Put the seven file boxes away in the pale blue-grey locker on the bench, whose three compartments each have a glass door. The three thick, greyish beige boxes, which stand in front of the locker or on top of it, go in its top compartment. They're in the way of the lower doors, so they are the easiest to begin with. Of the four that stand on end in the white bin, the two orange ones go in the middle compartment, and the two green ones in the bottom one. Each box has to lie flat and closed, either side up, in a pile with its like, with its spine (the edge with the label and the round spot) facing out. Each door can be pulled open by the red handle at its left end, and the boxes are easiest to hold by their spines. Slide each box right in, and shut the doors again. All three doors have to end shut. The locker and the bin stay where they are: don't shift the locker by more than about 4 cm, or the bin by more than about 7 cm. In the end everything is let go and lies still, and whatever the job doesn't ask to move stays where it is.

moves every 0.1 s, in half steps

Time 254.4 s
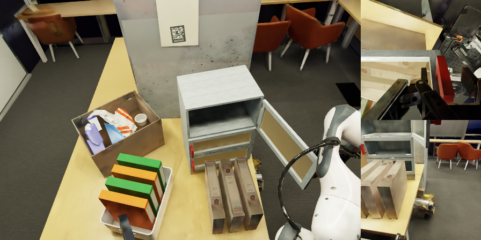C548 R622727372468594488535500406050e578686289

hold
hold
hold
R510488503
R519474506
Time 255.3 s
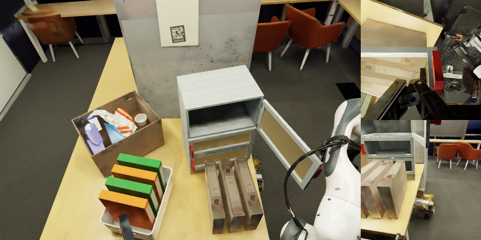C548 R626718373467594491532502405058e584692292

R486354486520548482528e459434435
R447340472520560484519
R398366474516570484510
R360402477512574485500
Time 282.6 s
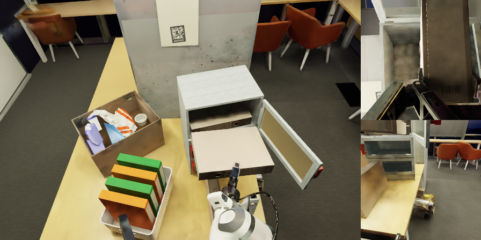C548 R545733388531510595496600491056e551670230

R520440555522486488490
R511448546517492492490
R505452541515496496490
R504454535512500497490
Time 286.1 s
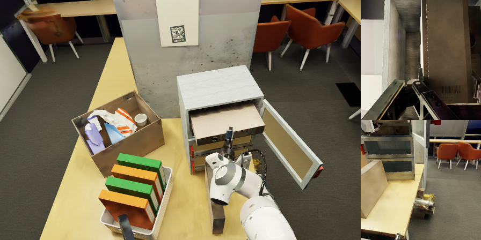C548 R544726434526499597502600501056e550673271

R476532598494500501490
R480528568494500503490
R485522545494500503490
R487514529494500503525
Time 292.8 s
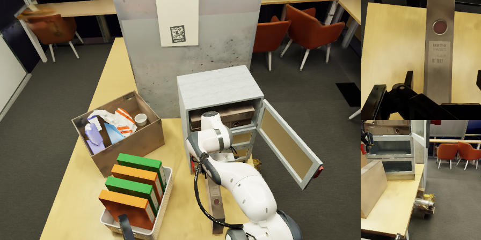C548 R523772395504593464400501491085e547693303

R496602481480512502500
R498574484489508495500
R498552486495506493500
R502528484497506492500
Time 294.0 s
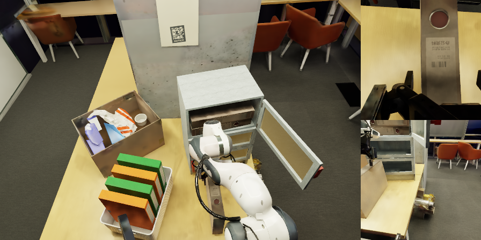C548 R522787394502591459400500495085e547698308

R505490489
R507490493
R506494497
R504498498
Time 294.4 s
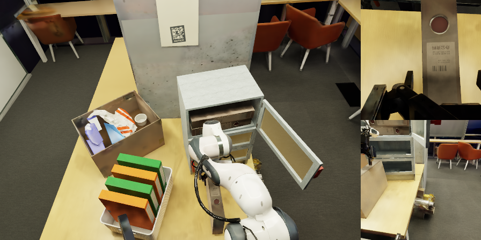C548 R523786392503591459400501496085e547697307

hold
R500504502
R500504502
R500502504
R500502504
R500502504
R500502504
R500502504
R500502504
R501514506
R501528506500498502500
R501546506
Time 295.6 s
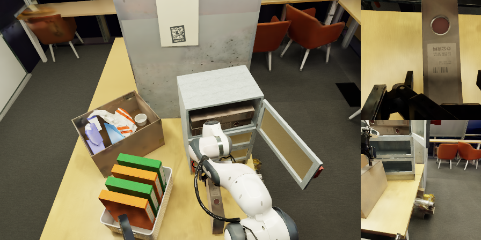C548 R523787392503591458400501496085e547697307

R501562508
R501568508
R503570508
R503550508
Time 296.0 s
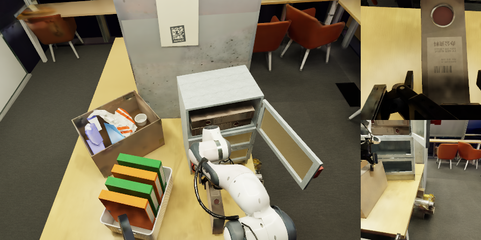C548 R523796392503590457400501496085e547700309

R503530508
R505514509504498502485
R505504509504498502485
R505504509504498502460
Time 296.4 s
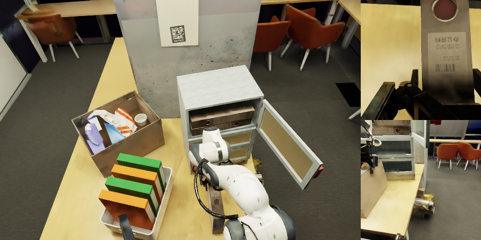C548 R523798392502590457400501495071e547701310

R504504504502498500460
R502490502502500500460
R500478500500500500460
R500446496502498498460
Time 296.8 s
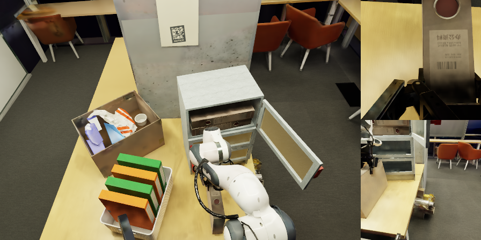C548 R523798393502591458400500495056e547700310

R503416494502496496460
R508372481512486485460
R512340465519478472490
R517332446529468459490
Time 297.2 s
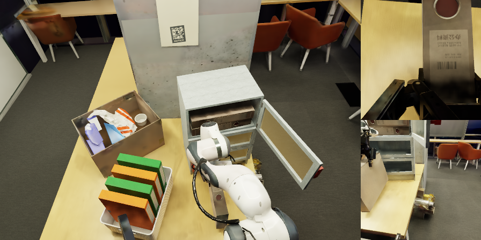C548 R525784394512593466401508488056e546694303

R519338424536460452490
R524358412540458448490
R531378411544456449490
R536396414546456451490
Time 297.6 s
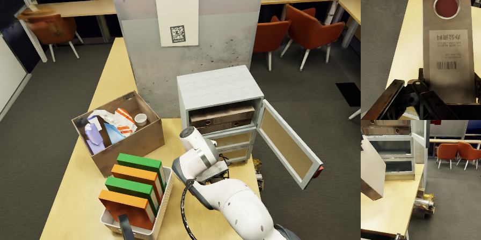C548 R527765387537592486410532472056e542680286

R540406418548456451490
R539410428552454456490
R536412436553454458490
R532412449555452460490
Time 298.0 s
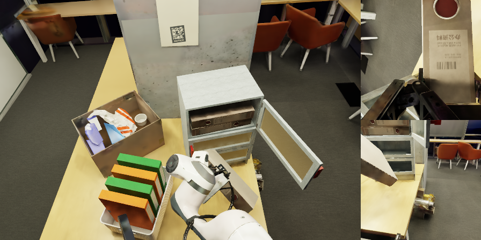C548 R531750380559578523432563462056e545670259

R531412459557452462490
R527414479557450464490
R525414493556448466490
R523414509554446468490
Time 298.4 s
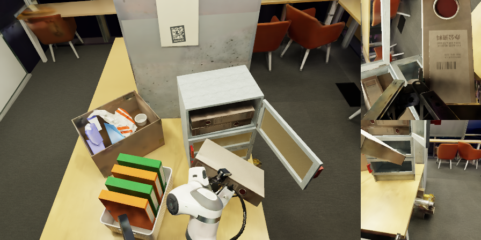C548 R534739379560554558457584466056e549669240

R526412521554446470490
R532408532552448470490
R535404540550448472490
R541402545545452473490
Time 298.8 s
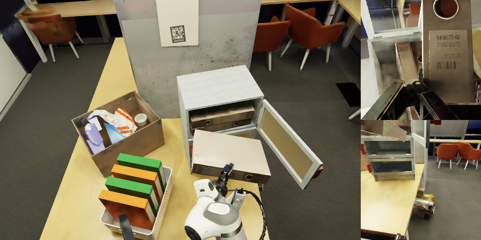C548 R538728385545527585481596479056e551670229

R544402550541456475490
R545408548535466478490
R541414547530474481490
R527424541525480489490
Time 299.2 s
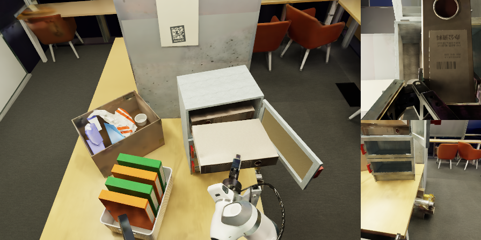C548 R546720391530508595498600492056e552671227

R518430538521486492490
R506444531516492498490
R499454526512496501490
R495462524509496505490
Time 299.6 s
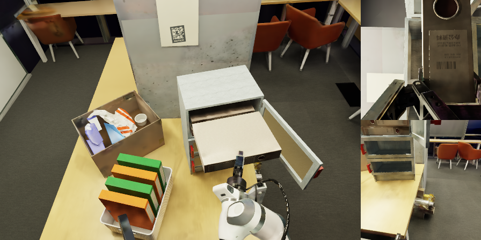C548 R548717392526503596503600496056e553671227

R495462522509498505490
R495462522509498505490
R497462522509498505490
R498468520507500505490
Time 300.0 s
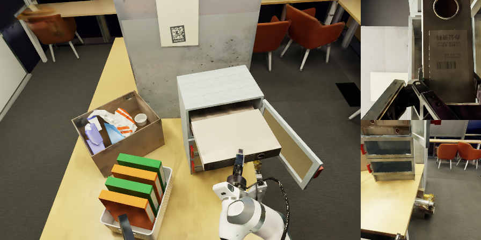C548 R547714393525501597501600498056e553671228

R498480514
R497492508
hold
hold
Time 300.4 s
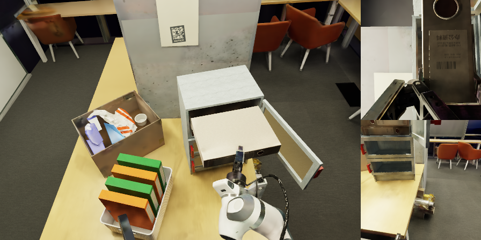C548 R547712395525500597500600500056e553670229

hold
hold
R502500496
R502500496
R502500496
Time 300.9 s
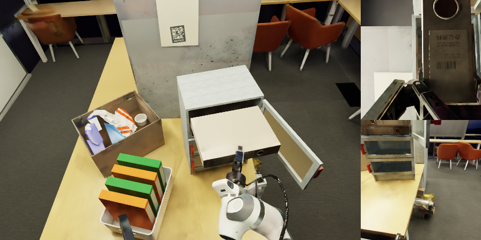C548 R547712395525500597500600500056e553670229

R502500496
R502502496
R502502496
R502502496
R502502496
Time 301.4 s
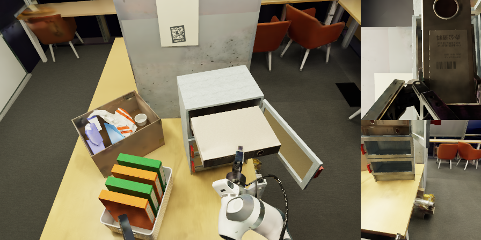C548 R547712395526500597500600500056e553670229

hold
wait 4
R499498510
R499498522502500498490
R498498536
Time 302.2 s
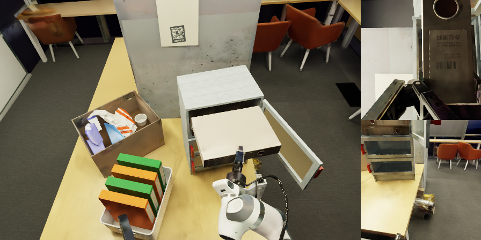C548 R547712395526499596500600501056e553670230

R494500550
R490502567
R486502581
R481504607
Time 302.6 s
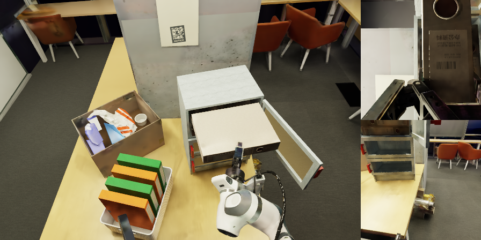C548 R547712401527499596500600502056e553669236

R477504626
R473506642
R472508652
R471510658
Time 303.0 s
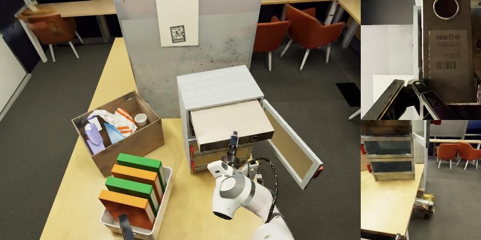C548 R544711416527498596500600502056e551669250

R473512660
R474516654
R474522648
R477528626
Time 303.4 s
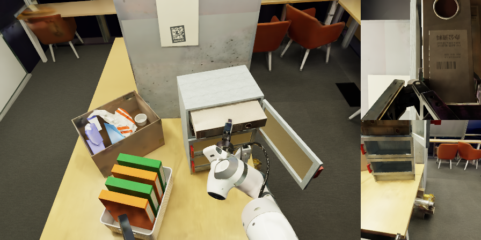C548 R541712434527498596500600502056e550672267

R479530608
R485526579
R489520555
R494514538498496500525
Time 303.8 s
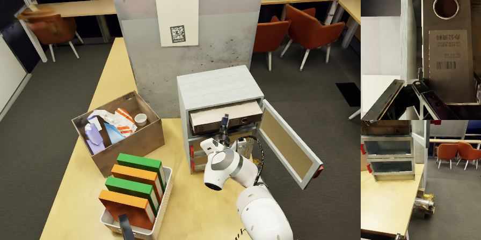C548 R540714443527498596500600502056e548675277

R495510528498496500525
R495508522498496500525
R496512518496496500518
R501518494496496500509
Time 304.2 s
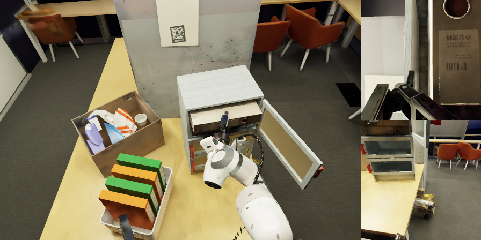C548 R539712444527496596500600504081e548675277

R504524470494496499500
R509526443494496499500
R514522415494496499500
R519516412
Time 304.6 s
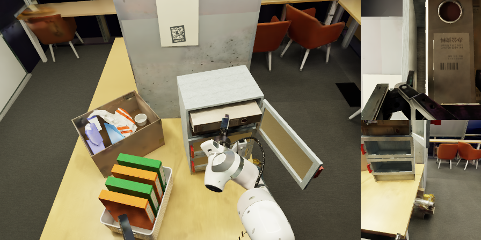C548 R540714439527498596501600502081e549674274

R522512416
R521514440496498502460
R521516460496498502460
R516518480496498502460
